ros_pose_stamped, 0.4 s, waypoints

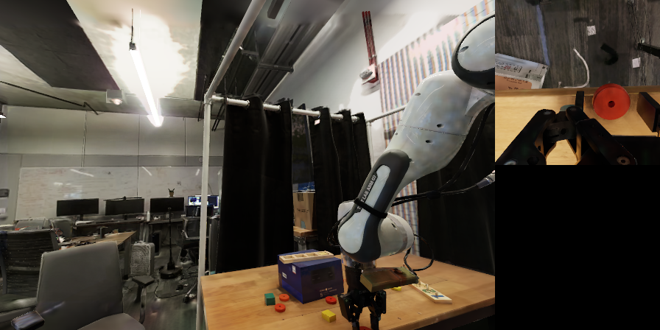R 369 -16 14, 0 -1 -100, 17 99 0, 52. Camera -63 498 392, 91 -40 14, -39 -92 -4
pose: {position: {x: 0.3693, y: -0.0164, z: 0.0135}, orientation: {x: 0.085, y: 0.996, z: -0.002, w: 0.002}}
gripper: {position: 0.0524}

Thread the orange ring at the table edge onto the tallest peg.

pose: {position: {x: 0.3715, y: -0.0169, z: 0.0099}, orientation: {x: 0.086, y: 0.996, z: -0.003, w: -0.001}}
gripper: {position: 0.0518}
